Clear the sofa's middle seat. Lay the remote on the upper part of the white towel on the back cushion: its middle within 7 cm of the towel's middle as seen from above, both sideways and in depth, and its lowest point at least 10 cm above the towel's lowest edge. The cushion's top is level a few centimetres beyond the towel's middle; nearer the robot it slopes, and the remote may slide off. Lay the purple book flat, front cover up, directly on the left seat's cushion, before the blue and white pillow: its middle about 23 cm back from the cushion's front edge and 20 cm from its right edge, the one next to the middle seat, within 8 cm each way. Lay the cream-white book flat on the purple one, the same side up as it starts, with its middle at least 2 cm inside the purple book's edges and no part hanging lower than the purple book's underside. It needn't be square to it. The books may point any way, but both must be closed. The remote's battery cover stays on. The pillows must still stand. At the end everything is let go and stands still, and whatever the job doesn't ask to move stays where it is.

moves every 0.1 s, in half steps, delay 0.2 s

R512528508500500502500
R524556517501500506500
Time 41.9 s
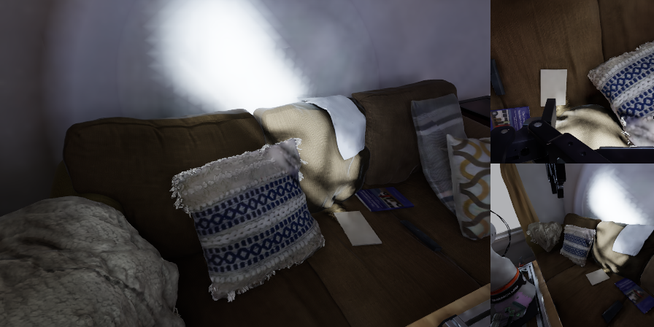C535 R648540392481598493403480484087e691483281

R545600531504498511500
R564634542505498515500
R575658547507496515500
R579666547507496515500
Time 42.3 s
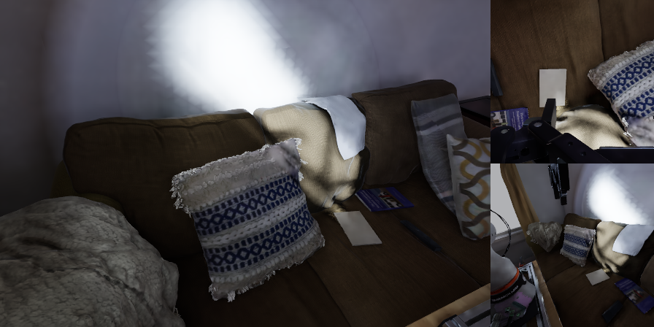C535 R651547395477597493404477484087e691482282

R579668547509496512500
R579668545508496511500
R579666545508496509500
R579668547510496508500
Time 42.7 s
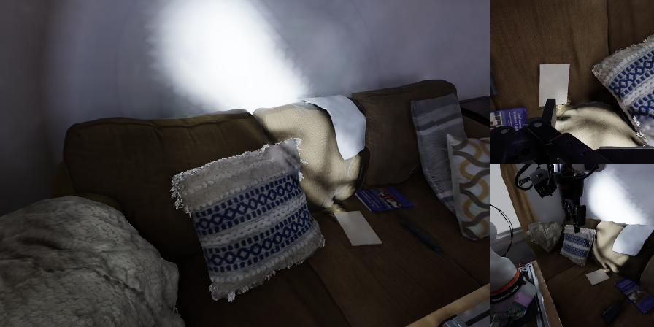C535 R661571402469595496407469482087e692480288

R579668547510496508500
R575668547510496508500
R573664546507496505500
R573660546507496503500
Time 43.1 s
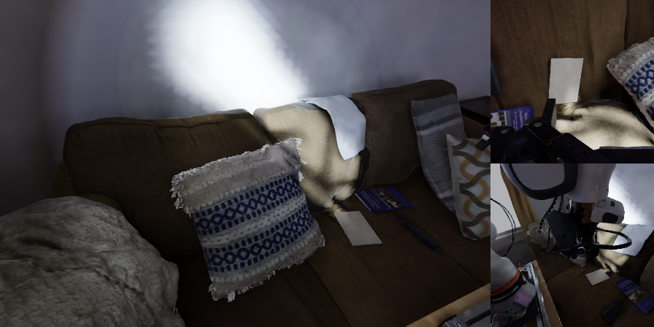C535 R672595407464593500409465479087e692475303

R573650544508496498500
R575640545507496494500
R582640548508494490500
R586646549508494488500
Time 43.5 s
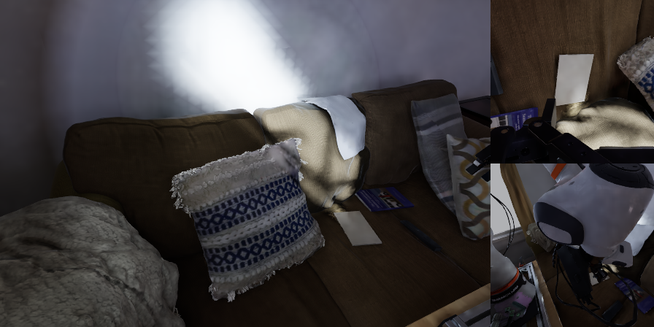C535 R680617411458591504411460478087e687473329

R592662550509492486500
R590674547508492490500
R587686545509492492500
R587690545511492494500
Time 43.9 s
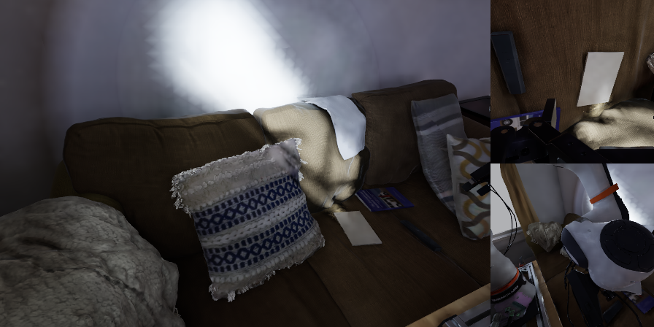C535 R690636416461592510410465475087e674481357

R585690543513492493500
R581686544515494493500
R572666542515494493500
R564648540515496493500
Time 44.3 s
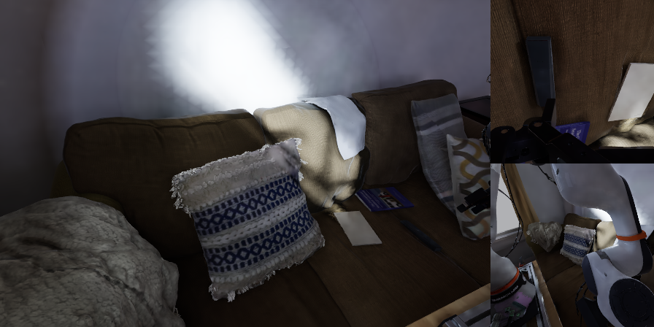C535 R702661420465593513409470471087e671500382

R548614535513496493500
R538586533513498495500
R522550528510498498500
R513524524508500500500
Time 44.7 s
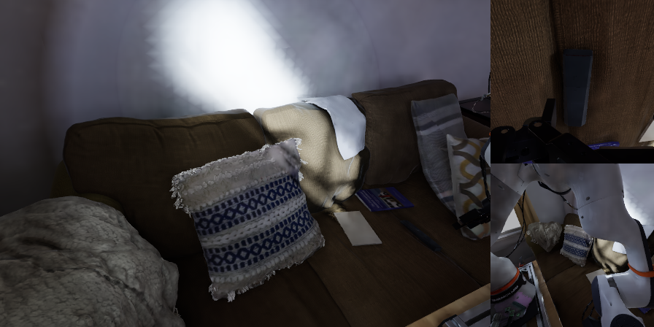C535 R710681423469594516408475468087e675519395

R506508521506500501500
R504500518506500501500
R501498516506500501500
R502498512506500501500
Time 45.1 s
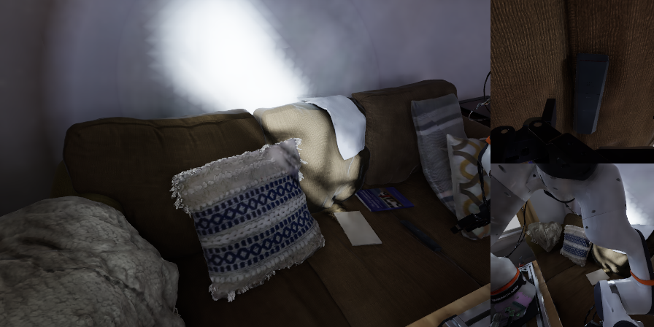C535 R712686424470594517408477467087e676524398

R502498508
R501498506
hold
hold
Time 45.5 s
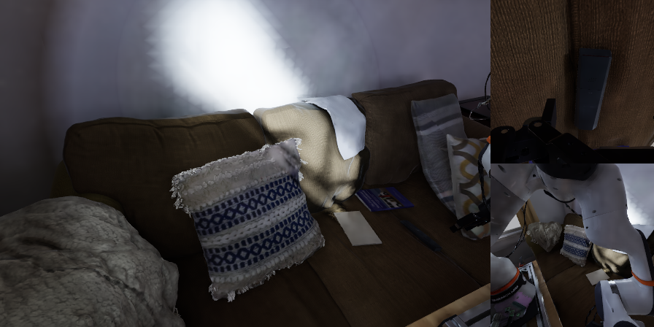C535 R712686426470593519408478467087e676524398

hold
R496496501
R498496498
hold
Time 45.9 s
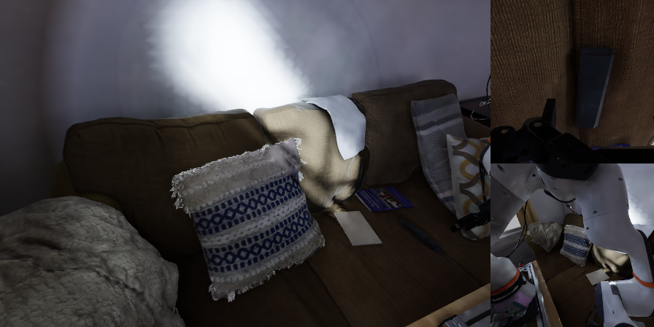C535 R713686426470593520408478467087e677525398

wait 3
R487530507
R476564513500502500500
R465602520500504500494
R465634520498504498494
R475640516495502497494
R484636512495502495500
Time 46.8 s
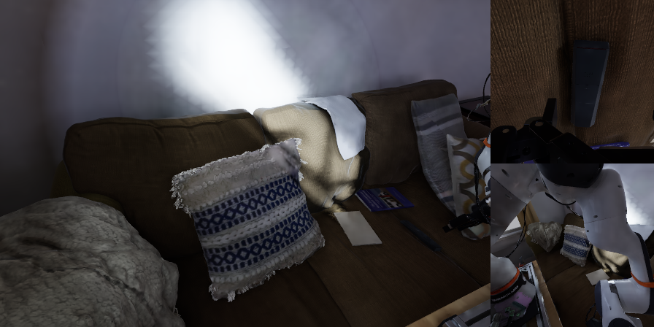C535 R707691429468592522408476468083e676529399

R496614509494502493500
R502594510496502493500
R506576509496500493492
R506564509497500495492
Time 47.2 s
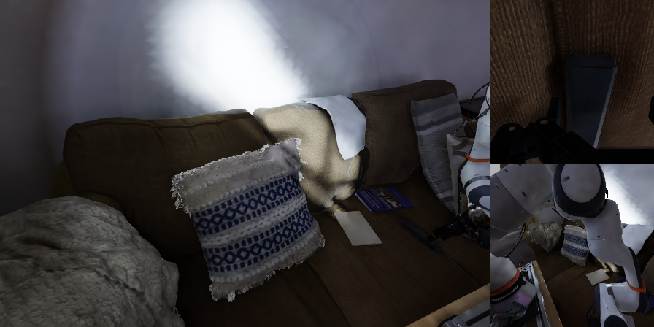C535 R702706431467592522408475468080e675542402

R507556505497502495460
R507552503497502495460
R510544498494502493460
R511538494494502493460
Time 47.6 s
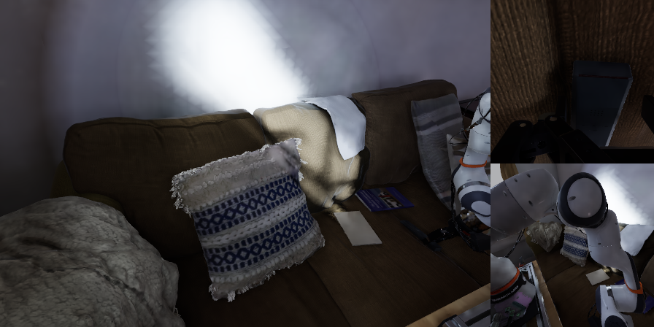C535 R701712433467592522409475468064e675548402

R510512488495502495460
R508492482493502495460
R507458484493502495460
R504426489493502495460
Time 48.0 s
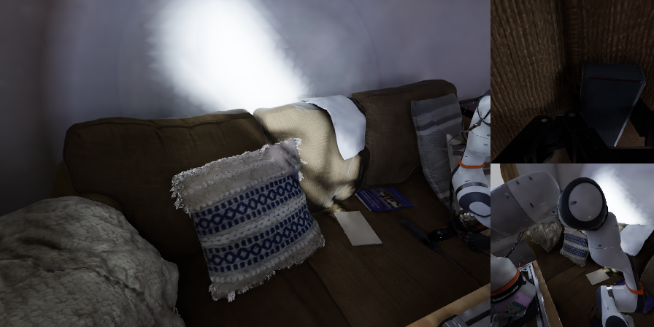C535 R701714434468592523408476468046e675549402

R499406494493502495490
R492394500493502497490
R492418493493502497490
R495448485491500496490
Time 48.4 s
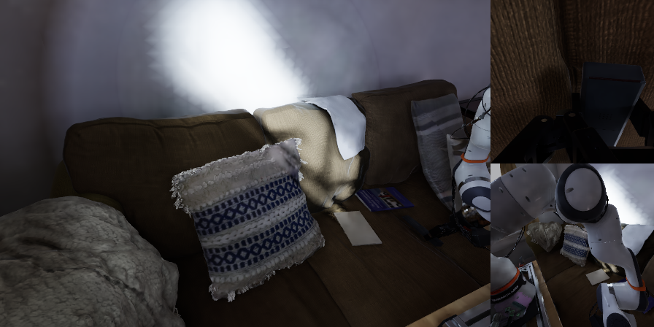C535 R701706436469592524408477468046e675543402

R499474476491500496490
R502492473491500496490
R505498474491500496490
R506498480491500496490
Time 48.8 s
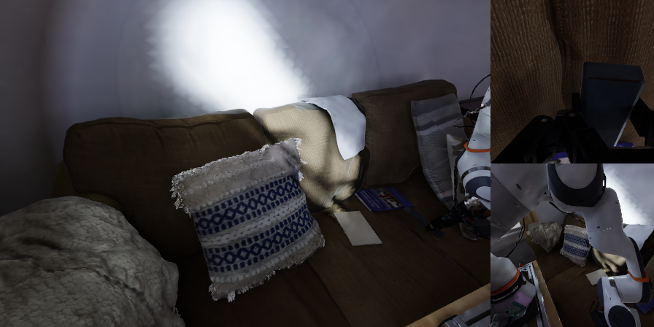C535 R700698437468592524408477468046e674535401

R505498487493500495490
R503496493
R502496498
hold
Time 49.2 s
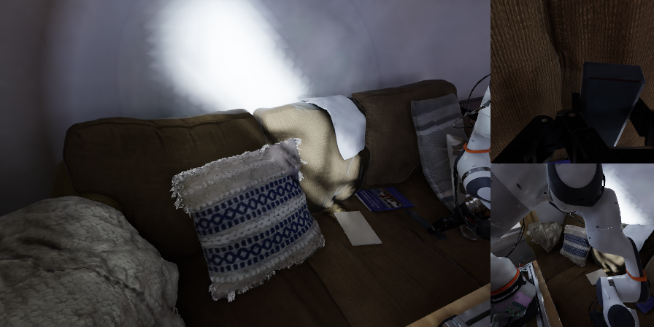C535 R700698434470593521408477469046e673535401

hold
hold
hold
hold
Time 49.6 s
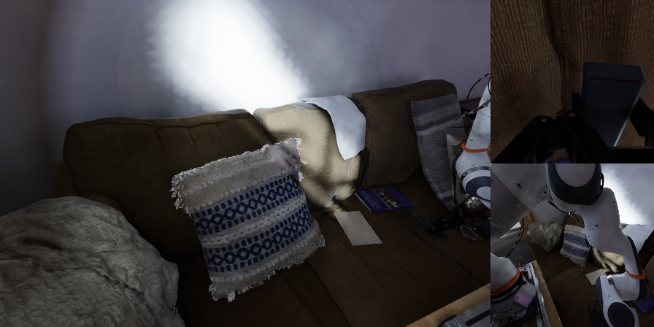C535 R700698434471593521408478469046e672534400

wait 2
R487474515
R474446530504500499490
R452400551
R432364565505500497490
R417340573507500496490
